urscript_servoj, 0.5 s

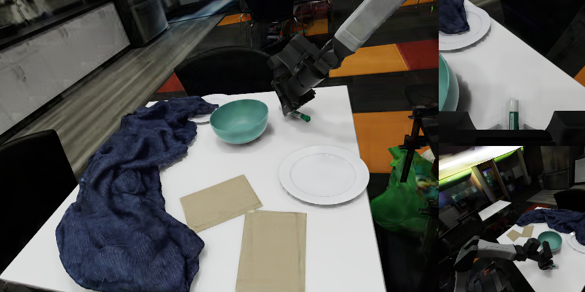R joints -17 132 83 3 19 18, 502 -203 13, 53 -52 -67, -69 -73 2, 37. Camera 434 538 470, 33 -74 -59, -94 -24 -22
servoj([-0.3025, 2.3021, 1.4561, 0.0483, 0.3403, 0.3104])
rq_move(128)

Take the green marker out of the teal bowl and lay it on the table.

servoj([-0.2991, 2.0535, 1.4843, -0.2264, 0.3359, 0.3131])
rq_move(123)
